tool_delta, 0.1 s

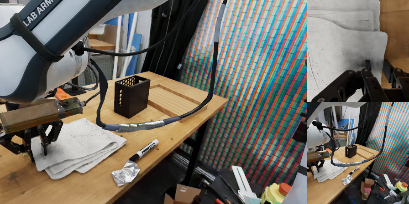R -257 362 359, 0 100 1, -71 0 -71, 26. Camera 379, 5 44 90, 99 -12 0

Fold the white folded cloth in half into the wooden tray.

R500502502499501500474
